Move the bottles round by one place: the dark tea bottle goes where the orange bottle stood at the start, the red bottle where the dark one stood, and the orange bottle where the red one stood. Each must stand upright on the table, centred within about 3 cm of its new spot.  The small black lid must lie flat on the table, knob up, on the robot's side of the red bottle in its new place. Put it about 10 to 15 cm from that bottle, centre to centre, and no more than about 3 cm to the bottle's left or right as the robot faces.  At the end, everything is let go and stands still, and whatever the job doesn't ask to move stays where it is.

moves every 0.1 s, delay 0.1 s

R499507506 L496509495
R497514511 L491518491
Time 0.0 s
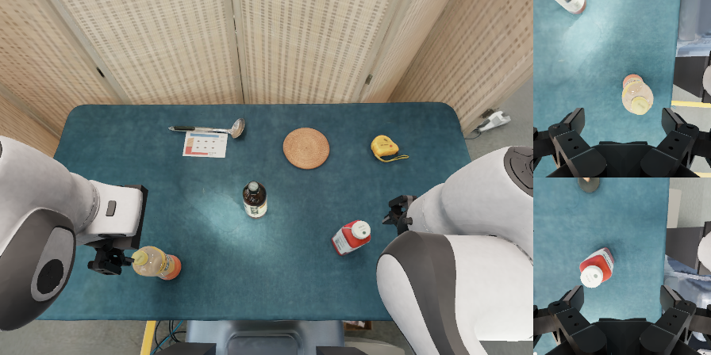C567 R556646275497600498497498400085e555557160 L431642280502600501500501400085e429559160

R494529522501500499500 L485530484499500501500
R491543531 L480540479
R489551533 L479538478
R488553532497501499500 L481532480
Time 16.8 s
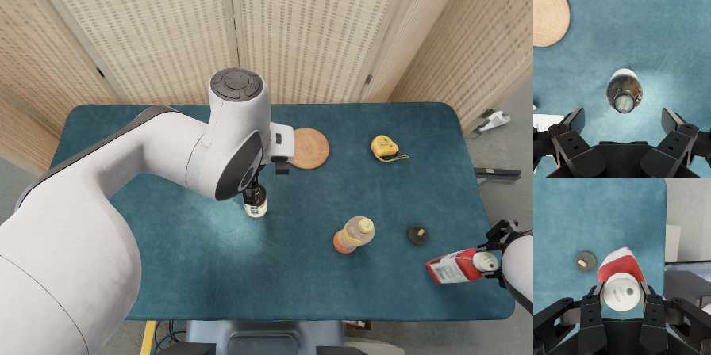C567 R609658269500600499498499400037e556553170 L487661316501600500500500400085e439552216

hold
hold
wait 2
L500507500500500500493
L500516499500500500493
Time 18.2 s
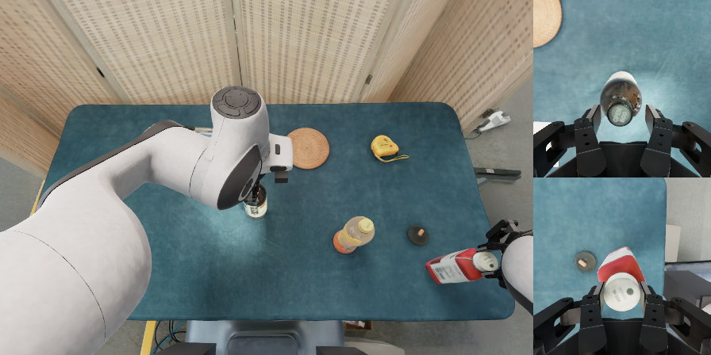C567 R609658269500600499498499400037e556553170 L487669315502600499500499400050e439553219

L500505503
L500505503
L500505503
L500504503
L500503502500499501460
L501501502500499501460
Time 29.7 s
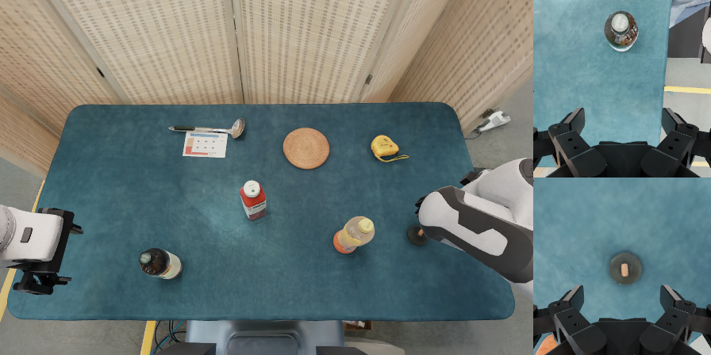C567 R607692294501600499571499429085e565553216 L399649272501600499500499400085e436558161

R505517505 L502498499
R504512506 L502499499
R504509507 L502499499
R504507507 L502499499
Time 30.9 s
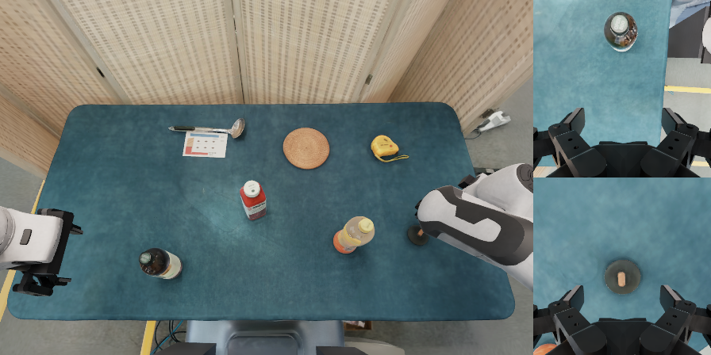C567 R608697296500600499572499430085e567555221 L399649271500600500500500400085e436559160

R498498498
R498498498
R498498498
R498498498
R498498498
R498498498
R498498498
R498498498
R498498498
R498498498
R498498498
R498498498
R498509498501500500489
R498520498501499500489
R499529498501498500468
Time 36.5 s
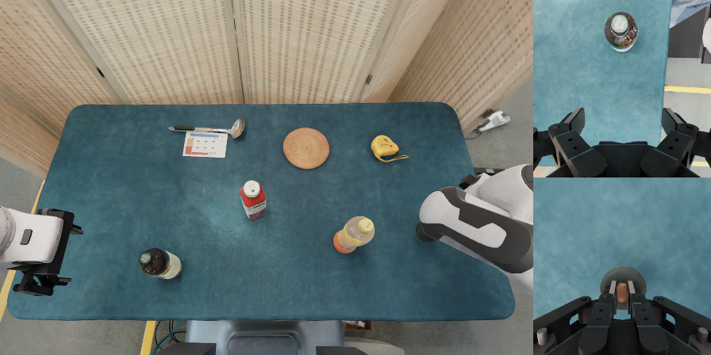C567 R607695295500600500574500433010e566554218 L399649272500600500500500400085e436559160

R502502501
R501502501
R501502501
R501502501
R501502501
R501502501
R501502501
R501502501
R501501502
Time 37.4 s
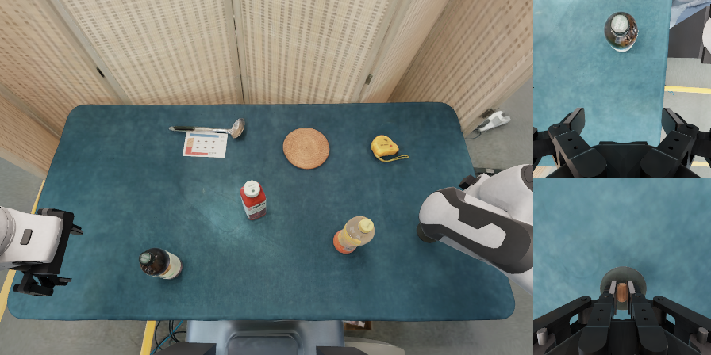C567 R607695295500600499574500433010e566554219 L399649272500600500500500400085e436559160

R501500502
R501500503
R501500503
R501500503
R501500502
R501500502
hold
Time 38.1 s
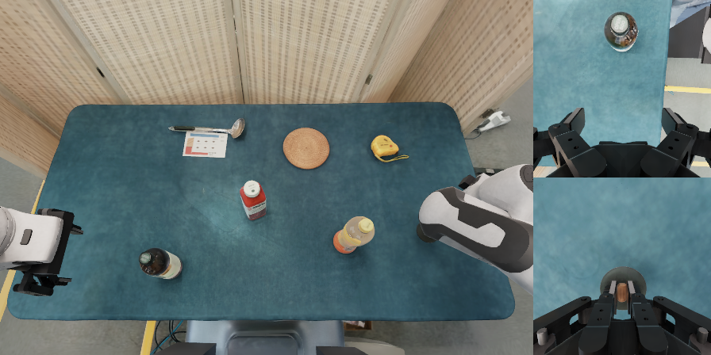C567 R607695295500600499574500433010e566554219 L399649272500600500500500400085e436559160

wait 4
R495490505500508500490
R490480510500517500490
R478460519500527500490
R468442525500534501490
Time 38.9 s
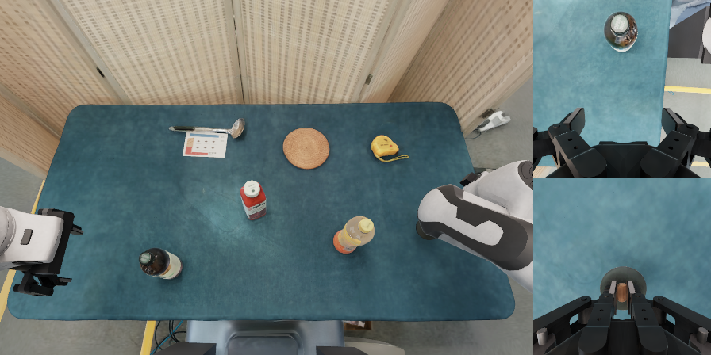C567 R606693298501600499563499422010e565554218 L399649272500600500500500400085e436559160

R457426529500540501490
R450418529501543501490
R444418525501546501490
R441423521501548501490
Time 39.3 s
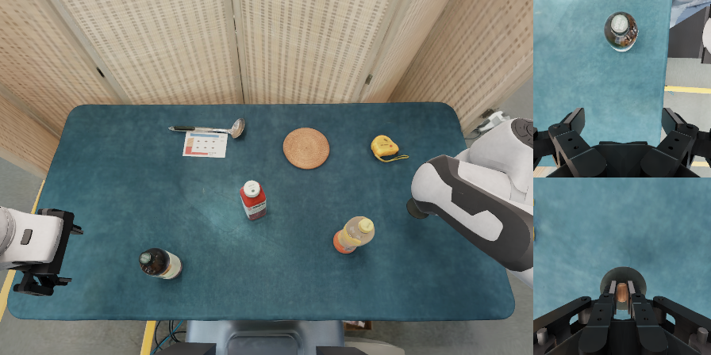C567 R592673310500600499522499403010e561552212 L399649272500600500500500400085e436559160

R435434515500549500490
R430443512500548500490
R423457505499546501490
R418468500499544501490
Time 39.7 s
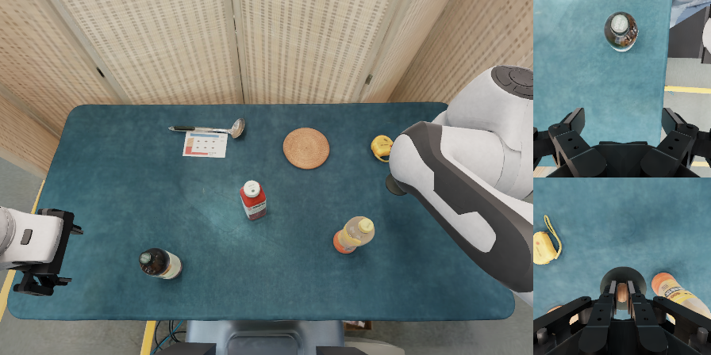C567 R570656316500600501471501404010e557550205 L399649272500600500500500400085e436559160

R415485490499539501490
R413497482500535502490
R415511473500524502490
R417521466500516503490
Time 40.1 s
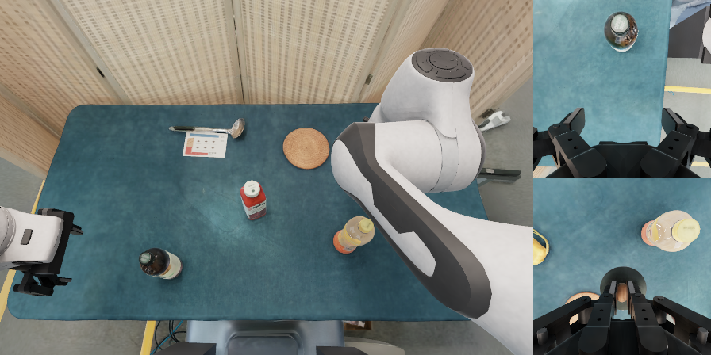C567 R543654316502600500437501422010e553550204 L399649272500600500500500400085e436559160

R423531461500508503490
R428538458500504503490
R433544457500502503490
R436548457500502502490
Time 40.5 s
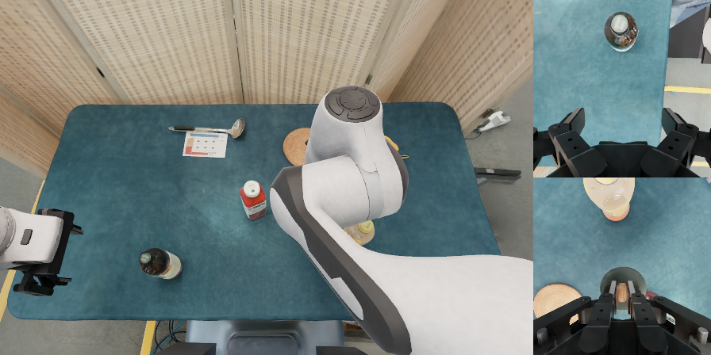C567 R519665306502600500433501426010e549550204 L399649272500600500500500400085e436559160

R440552458
R443555460
R449555463
R455553466
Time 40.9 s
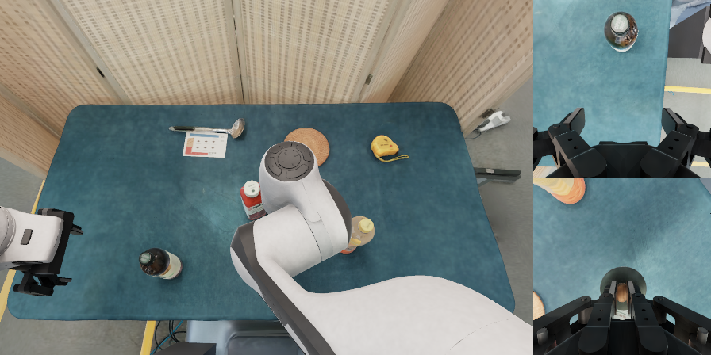C567 R500680294500600501432501426010e546552208 L399649272500600500500500400085e436559160

R465551472
R472549477
R481546483
R488544487
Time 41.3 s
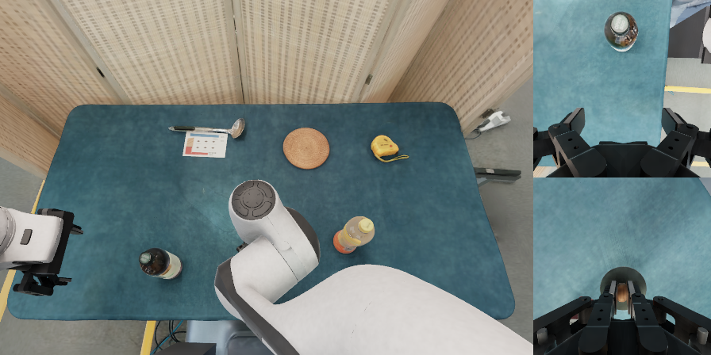C567 R489695286500600501432500427010e542554218 L399649272500600500500500400085e436559160

R495539492
R500534496
R504526499
R504520501
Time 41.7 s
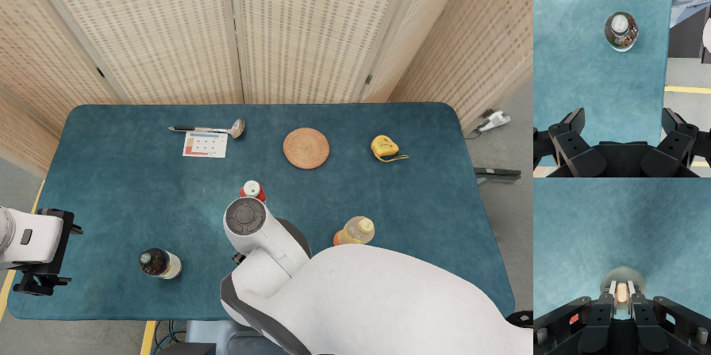C567 R487707283500600500432499427010e540558227 L399649272500600500500500400085e436559160

R503511502
R502504503
R502500503
R502498503
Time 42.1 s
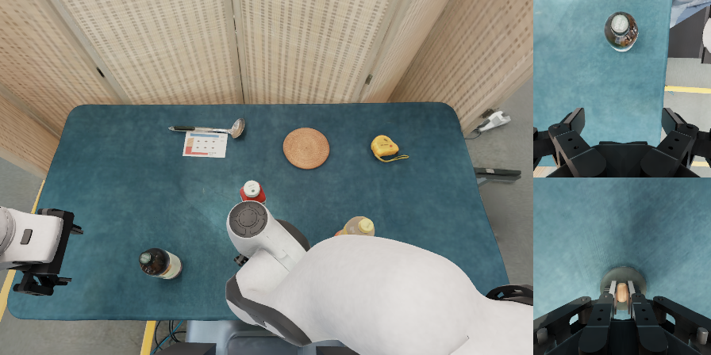C567 R487710283499600499432499427010e539560230 L399649272500600500500500400085e436559160

R502498503
R503498502
R503498501
R502498501
R501498500500500500526
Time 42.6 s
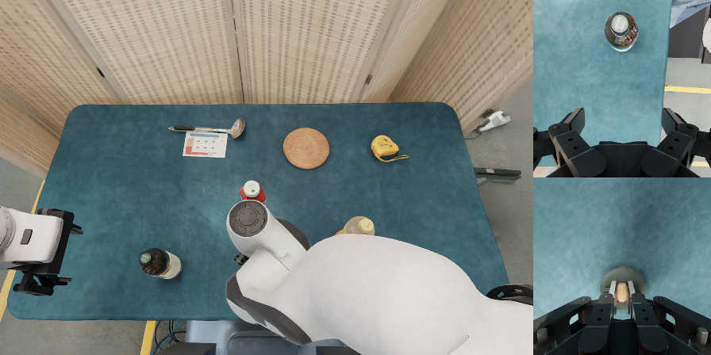C567 R487710284500600500432500427010e539560230 L399649272500600500500500400085e436559160

R501498500500500500526
R501498500500500500526
R501498499500500500516
R501498499
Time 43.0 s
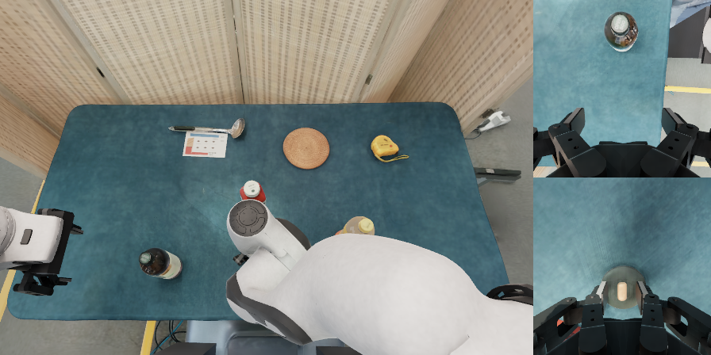C567 R487710284500600500432500427036e539560230 L399649272500600500500500400085e436559160

R501499499
R501499499
R501499499
R501499499
R501499499
R501499499
R501499499
R501499499
R501499499
R501499499
hold
hold
hold
R501499498
R501500498
R501500498
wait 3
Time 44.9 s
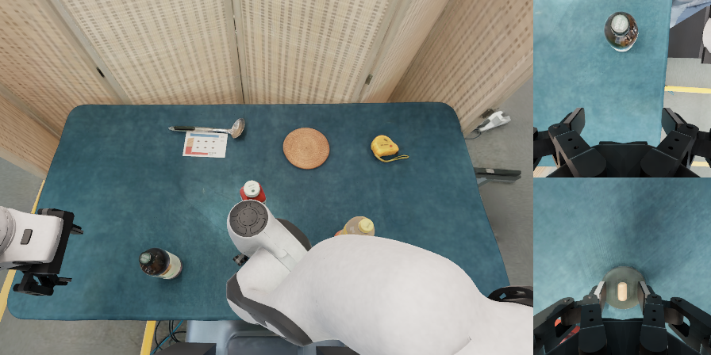C567 R488709284500600500432500427036e539560230 L399649272500600500500500400085e436559160

hold
R501488500500500500540
R502477500500500500540
R509454499500499500540
R517435498501499500536
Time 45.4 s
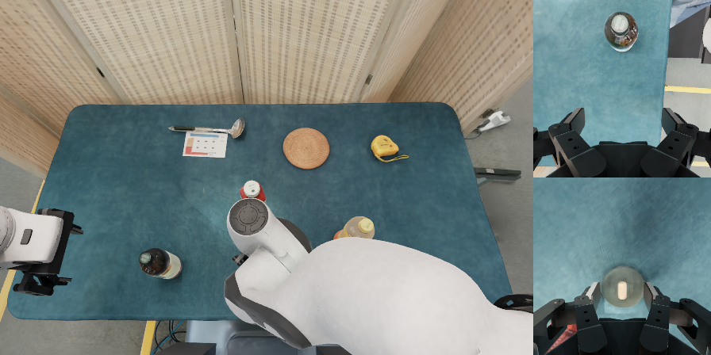C567 R488705284500600498431499427061e540557224 L399649272500600500500500400085e436559160

R532424496502499500523
R544421494503499499511
R548431492503499499500
R547443491503499499500
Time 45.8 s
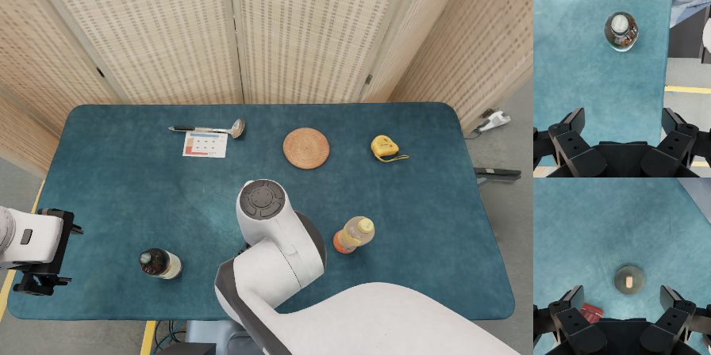C567 R497683283499600498432498427085e545552205 L399649272500600500500500400085e436559160

R538460493
R529474496
R516488498
R508497500
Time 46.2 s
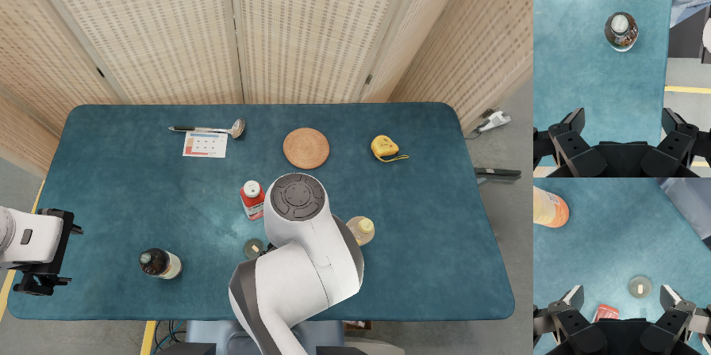C567 R507671281500600501432501427085e548550188 L399649272500600500500500400085e436559160

R502501502
R501502503
R500502504
R500501504
R500501504
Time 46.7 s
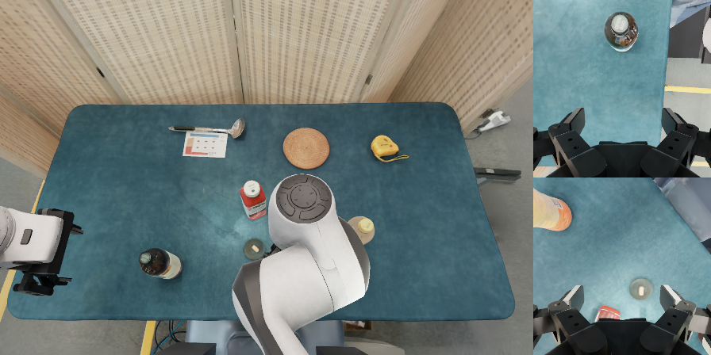C567 R507671281500600501432501426085e549550186 L399649272500600500500500400085e436559160

R500501504
R499502503
R498502503
R498502502
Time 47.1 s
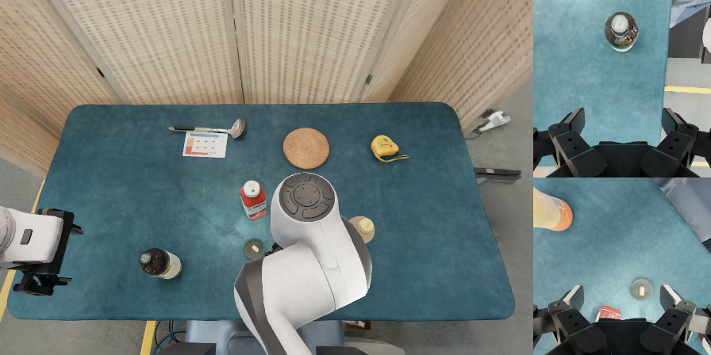C567 R508671281500600500432500426085e549550186 L399649272500600500500500400085e436559160

R498502502
R498502502
R498502502
R498501502
R498500503
R498500502
R499499502
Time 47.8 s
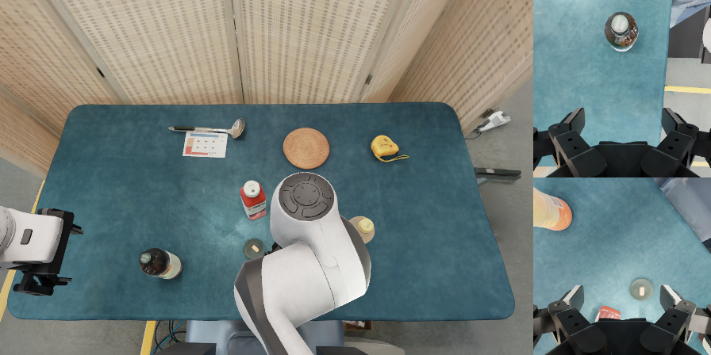C567 R508672282500600500432500426085e549550187 L399649272500600500500500400085e436559160

hold
hold
hold
hold
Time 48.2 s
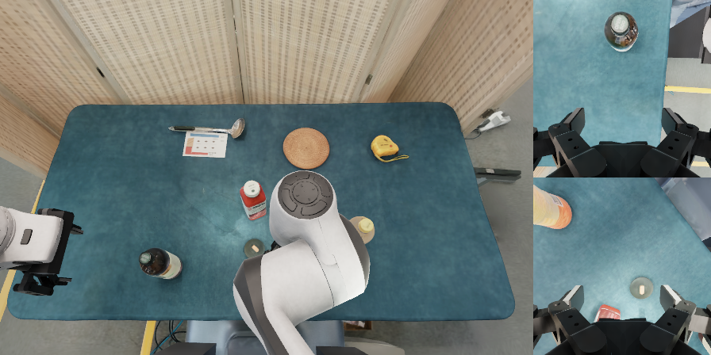C567 R507672282500600500432500426085e549550187 L399649272500600500500500400085e436559160

hold
hold
hold
hold
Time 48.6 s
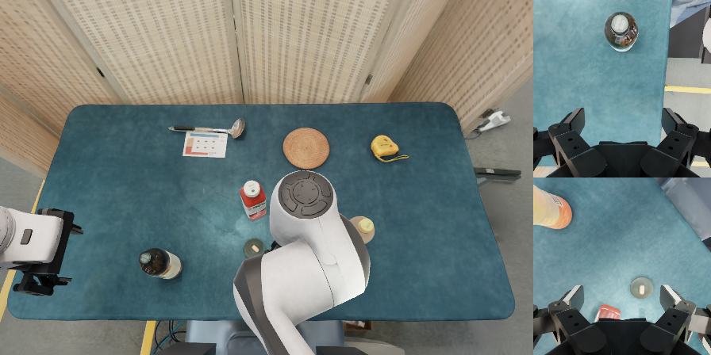C567 R507672282500600500432500426085e549550187 L399649272500600500500500400085e436559160

hold
hold
hold
hold
